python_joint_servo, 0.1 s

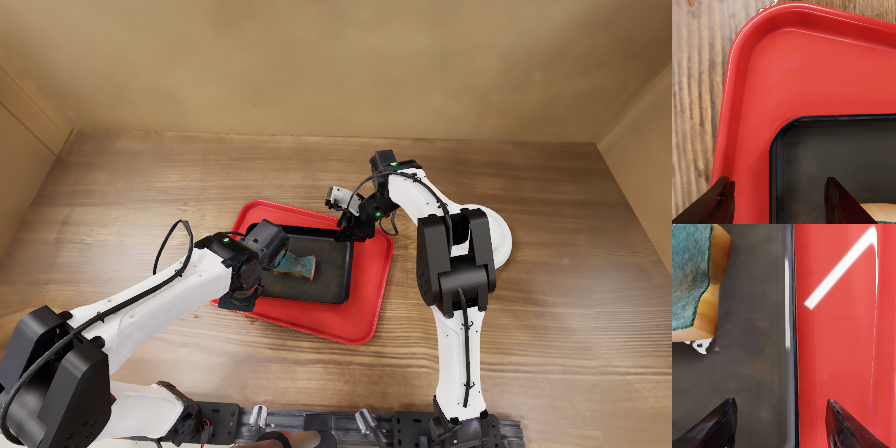R joints 14 134 103 -57 -41 -65, 413 -32 50, -13 65 -75, 97 -9 -24, 43. L joints -30 89 55 -56 -20 -116, 250 175 83, 17 28 -95, 99 -6 16, 42. Camera 20 -43 797, 49 3 -87, 4 -100 -1
right.servo_j([0.239, 2.340, 1.797, -0.986, -0.714, -1.136])
right.gripper.move(0.043)
left.servo_j([-0.518, 1.551, 0.961, -0.976, -0.348, -2.029])
left.gripper.move(0.042)

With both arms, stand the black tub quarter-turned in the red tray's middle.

right.servo_j([0.216, 2.193, 1.783, -1.069, -0.714, -1.167])
right.gripper.move(0.044)
left.servo_j([-0.513, 1.470, 1.059, -1.137, -0.344, -2.019])
left.gripper.move(0.044)
